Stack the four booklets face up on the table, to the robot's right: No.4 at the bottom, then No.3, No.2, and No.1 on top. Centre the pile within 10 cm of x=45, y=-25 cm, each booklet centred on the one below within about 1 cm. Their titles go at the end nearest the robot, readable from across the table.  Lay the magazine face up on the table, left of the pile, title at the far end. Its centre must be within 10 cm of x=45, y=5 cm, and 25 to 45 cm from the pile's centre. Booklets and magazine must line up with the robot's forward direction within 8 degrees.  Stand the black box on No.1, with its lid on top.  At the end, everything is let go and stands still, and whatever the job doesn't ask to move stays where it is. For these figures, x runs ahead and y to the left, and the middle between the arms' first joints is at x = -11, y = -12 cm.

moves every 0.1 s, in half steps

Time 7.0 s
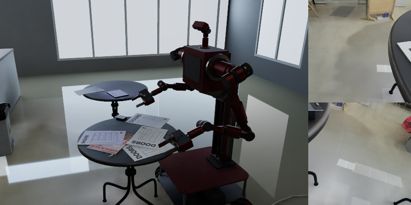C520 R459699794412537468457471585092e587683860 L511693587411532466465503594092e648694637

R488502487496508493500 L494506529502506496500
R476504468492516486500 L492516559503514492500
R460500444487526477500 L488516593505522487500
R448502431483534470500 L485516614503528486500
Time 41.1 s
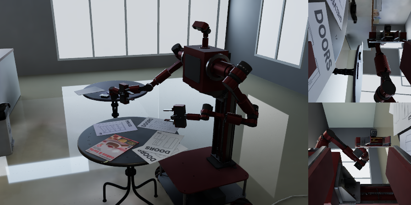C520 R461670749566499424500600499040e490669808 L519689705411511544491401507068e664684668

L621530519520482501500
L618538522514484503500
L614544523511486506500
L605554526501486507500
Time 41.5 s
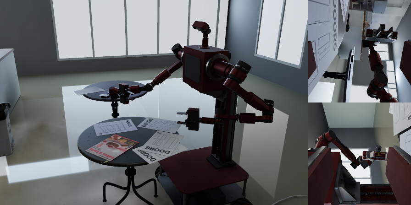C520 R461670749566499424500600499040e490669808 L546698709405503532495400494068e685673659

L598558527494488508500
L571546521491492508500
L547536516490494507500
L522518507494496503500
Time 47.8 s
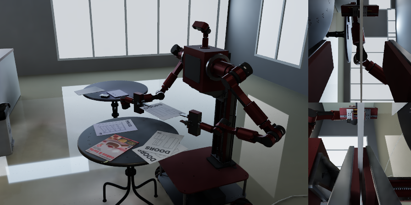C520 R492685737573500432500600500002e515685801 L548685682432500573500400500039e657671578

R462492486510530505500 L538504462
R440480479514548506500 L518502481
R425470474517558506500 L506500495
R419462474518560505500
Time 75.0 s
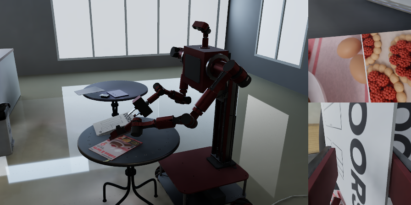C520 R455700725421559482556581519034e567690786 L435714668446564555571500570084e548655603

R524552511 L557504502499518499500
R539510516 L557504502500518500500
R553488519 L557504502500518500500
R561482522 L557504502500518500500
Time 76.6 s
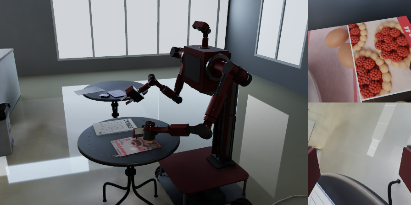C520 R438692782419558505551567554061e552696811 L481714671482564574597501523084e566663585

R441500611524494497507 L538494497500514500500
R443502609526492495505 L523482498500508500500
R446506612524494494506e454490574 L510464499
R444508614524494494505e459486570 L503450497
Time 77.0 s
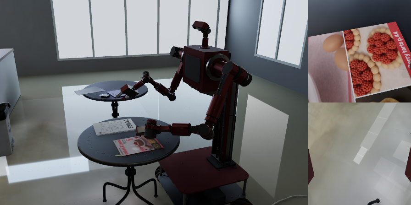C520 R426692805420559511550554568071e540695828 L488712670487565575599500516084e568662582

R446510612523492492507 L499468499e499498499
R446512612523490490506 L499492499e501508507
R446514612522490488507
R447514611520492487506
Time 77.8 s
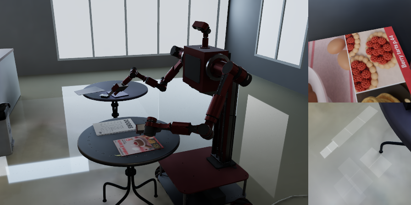C520 R402700854431570520544518588083e521681860 L488708669487565575599501516084e568661582

R446512610512490481500e447456540
R447512608511490479500
R446508610509490478500
R447506605507492478500
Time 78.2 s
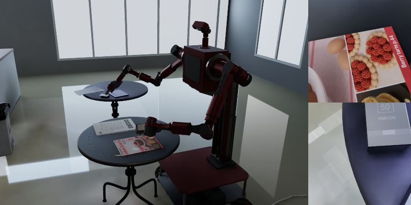C520 R391703877442579520538504593083e509671867 L488708669487565575599501516084e568661582

R460500580504494483500
R471498557502496487500
R485498528500498494500
R495498507
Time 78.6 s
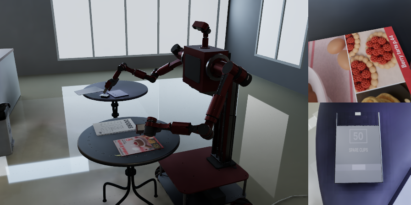C520 R385702886447582520535500594083e500663869 L488708669487565575599501516084e568661582

hold
hold
hold
R490520504500500500493 L500484492
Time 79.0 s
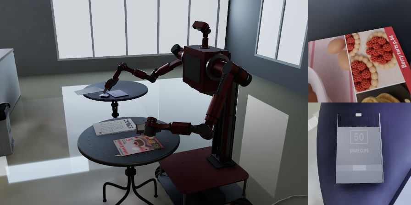C520 R385702886447582519535500594083e500663869 L488708669487565575599501516084e568661582

R480540508500498500493 L502466485
R480552508500498500493 L504444475
R480554508500498500494 L506432465
R487540504500498500493 L503446470
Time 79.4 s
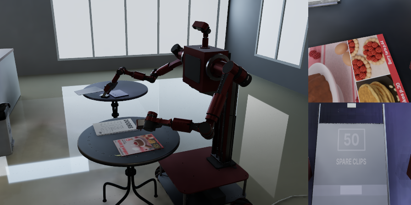C520 R381713889447582519534500594072e498663867 L489696664488565575599500516084e568657577

R494526500500500500495 L501462480
R499512499500500500470 L502482490
R499502499500500500471 L500494497
R500502500500500500488
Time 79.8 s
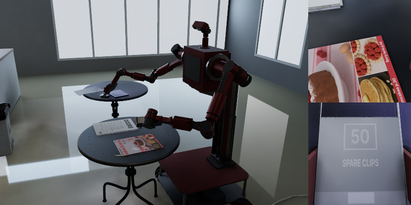C520 R381715889447582519534500594053e498664866 L489693663487565575599501516084e568654575

R501500499500500500488
R501500499500500500488
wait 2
R503482486
R506464471500498500490
R513460437500492500490
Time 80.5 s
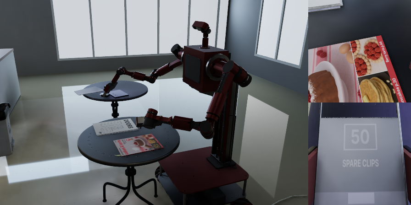C520 R381710884446582518533500595053e498665865 L489693663487565575599501516084e568654575

R519458409499488499490
R527466391500486497490
R530472385500486500490
R529480381500486500490
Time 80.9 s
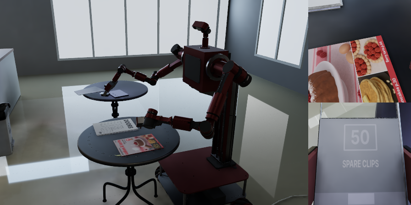C520 R386703861445582513523501597053e500669861 L489693663487565575599501516084e568654575

R532484381500486500490
R532486381500486500490
R532488381500486500490
R531490380501484501490
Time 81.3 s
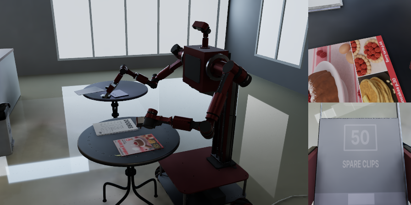C520 R393700836444582507513500599053e501674853 L489693663487565575599501516084e568654575

R532492378500484500490
R532494378500486500490
R532494378499486501490
R533498380499484501490
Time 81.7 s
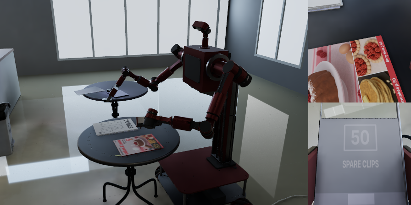C520 R400700814444583502503500600053e502677844 L489693663487565575599501516084e568654575

R533498380500484500490e503518432
R532498378500484500490e502516428
R532498375500484500490
R532500378500486500490
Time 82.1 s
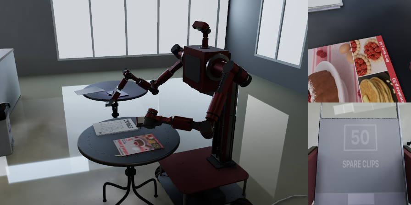C520 R407700786444583495491500600053e502681829 L489693663487565575599501516084e568654575

R533502380499486501490
R533504380500484500490
R532504378500484500490
R532504378499484501490
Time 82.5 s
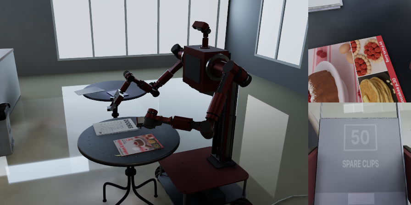C520 R414700761445582488479500598053e503681815 L489693663487565575599501516084e568654575

R532506378500484500490
R532508378500484500490
R532508378499484501490
R532514378500484500490
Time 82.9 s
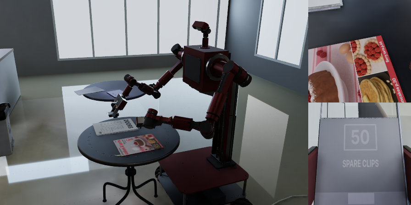C520 R421702736446582482468500595053e504680802 L489693663487565575599501516084e568654575

R532516378500482500490e516490426
R524520396500484500490e517492438
R521524416499488499490
R509530451499492499490
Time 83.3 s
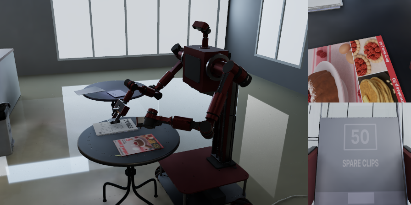C520 R425706717449582477459501591053e507678791 L489693663487565575599501516084e568654575

R504534478
R502530493
R501524499
R500512500500500500523
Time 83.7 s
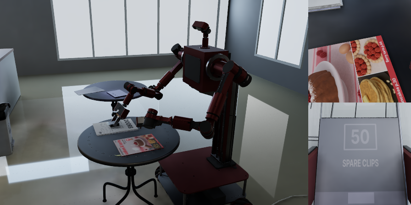C520 R425712714449582475458501591060e508679790 L489693663487565575599501516084e568654575

R500504500500500500523
R500500500500500500508
hold
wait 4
R508480503
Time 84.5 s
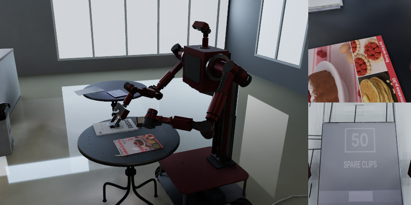C520 R425712714449582475458501591076e508679790 L489693663487565575599501516084e568654575

R515458508
R521438511
R524426511
R526414511
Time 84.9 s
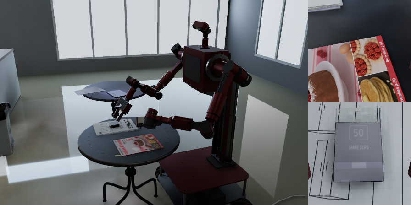C520 R430702716449583476458500591076e507678790 L489693663487565575599501516084e568654575

R528406513
R521428511
R514450506
R507476502
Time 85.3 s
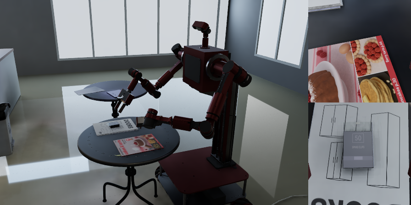C520 R434685718449582476458500591076e503675787 L489693663487565575599501516084e568654575

R503494500
hold
hold
hold
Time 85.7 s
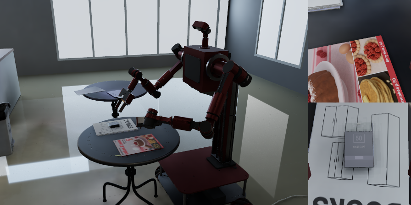C520 R434684718449582475458500591076e503675787 L489693663487565575599501516084e568654575

hold
hold
hold
hold
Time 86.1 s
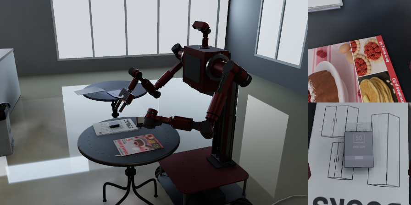C520 R434684718449582476458500591076e503675787 L489693663487565575599501516084e568654575

hold
hold
hold
hold
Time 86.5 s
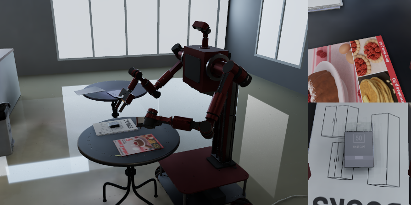C520 R434684718449582476458500591076e503675787 L489693663487565575599501516084e568654575

done
